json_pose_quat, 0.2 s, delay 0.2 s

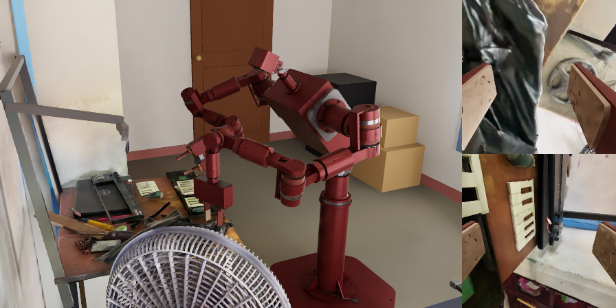R 627 -285 110, 90 -9 -42, 41 -5 91, 74. L 687 251 116, -1 0 -100, -41 91 1, 48. Base. Head 0 63. Camera 1197 1592 876, -37 -86 -34, -92 39 0
{"right": {"position": [0.627, -0.285, 0.110], "rotation": [0.399, 0.627, 0.562, 0.364], "gripper": 0.074}, "left": {"position": [0.687, 0.251, 0.116], "rotation": [0.003, 0.212, -0.977, -0.003], "gripper": 0.048}, "base": [0.000, 0.000, 0.000], "head": [0.000, 1.098]}

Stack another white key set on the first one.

{"right": {"position": [0.611, -0.273, 0.111], "rotation": [0.407, 0.622, 0.558, 0.369]}, "base": [0.000, 0.000, -0.001], "head": [0.001, 1.100]}
